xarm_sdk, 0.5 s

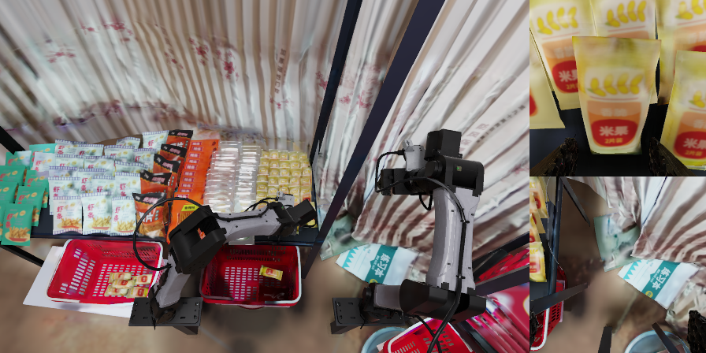R 273 -349 752, 46 1 -89, 1 -100 -1, 94. L 283 -42 494, 51 0 -86, -11 -99 -6, 46. Camera -154 32 1415, 56 -2 -83, 0 -100 2
right.set_servo_cartesian([272.5, -348.8, 752.1, -179.3, -27.7, 0.3])
right.set_gripper_position(848)
left.set_servo_cartesian([282.8, -41.7, 493.7, -176.0, -30.2, -8.2])
left.set_gripper_position(414)

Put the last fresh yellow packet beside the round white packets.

right.set_servo_cartesian([272.4, -348.6, 752.3, -179.2, -27.7, 0.2])
right.set_gripper_position(850)
left.set_servo_cartesian([225.0, -49.2, 502.2, -172.9, -27.1, -22.9])
left.set_gripper_position(417)
